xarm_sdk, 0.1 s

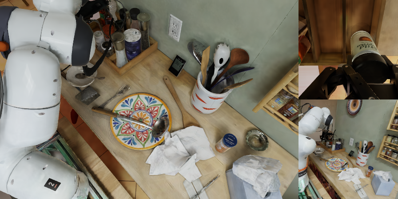R 488 579 101, -3 18 -98, -100 -2 2, 50. Camera 157 -259 824, 34 35 -87, 73 -69 1
arm.set_servo_cartesian([487.6, 578.7, 101.2, 178.7, 10.1, -89.0])
arm.set_gripper_position(488)

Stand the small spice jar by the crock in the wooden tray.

arm.set_servo_cartesian([491.7, 585.4, 94.0, 179.8, 10.0, -89.3])
arm.set_gripper_position(101)
